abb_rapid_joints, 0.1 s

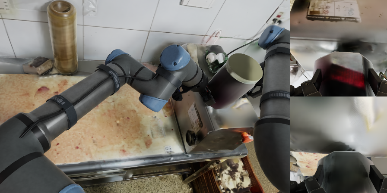R joints -120 -105 -69 -119 120 48, 432 -576 391, -5 60 -80, -100 -10 0, 72. L joints -135 -123 -63 -43 62 -152, 418 -458 381, 7 -73 -68, 100 10 0, 73. Camera 5 1 969, 54 -27 -80, -16 -96 22
T_ROB_R: MoveAbsJ [-119.7,-105.0,-69.0,-119.4,119.7,47.6], vmax, fine, tool0;
T_ROB_R: g_MoveTo 72.5;
T_ROB_L: MoveAbsJ [-135.3,-123.4,-63.5,-43.1,62.2,-152.1], vmax, fine, tool0;
T_ROB_L: g_MoveTo 72.7;

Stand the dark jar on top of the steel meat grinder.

T_ROB_R: MoveAbsJ [-120.8,-106.1,-67.2,-121.1,119.3,46.2], vmax, fine, tool0;
T_ROB_R: g_MoveTo 71.8;
T_ROB_L: MoveAbsJ [-136.3,-125.1,-60.7,-43.3,62.8,-152.9], vmax, fine, tool0;
T_ROB_L: g_MoveTo 71.8;
